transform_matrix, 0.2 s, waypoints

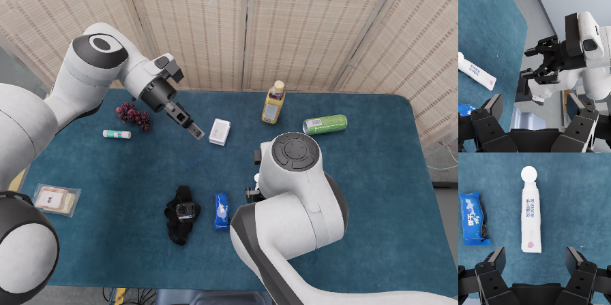R 371 -122 196, 0 -4 -100, 1 -100 4, 66. L 519 53 302, -64 -68 -36, -44 -5 90, 70. Camera 228 -5 880, 38 -2 -92, -6 -100 0
right matrix: 1.000 0.008 -0.001 0.371 0.008 -0.999 -0.039 -0.122 -0.002 0.039 -0.999 0.196; gripper: 0.066
left matrix: 0.623 -0.442 -0.645 0.519 -0.736 -0.052 -0.675 0.053 0.265 0.895 -0.358 0.302; gripper: 0.070

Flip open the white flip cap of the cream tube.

right matrix: 1.000 0.019 -0.014 0.373 0.018 -0.999 -0.035 -0.122 -0.015 0.035 -0.999 0.194
left matrix: 0.625 -0.443 -0.643 0.520 -0.734 -0.053 -0.677 0.053 0.266 0.895 -0.358 0.302
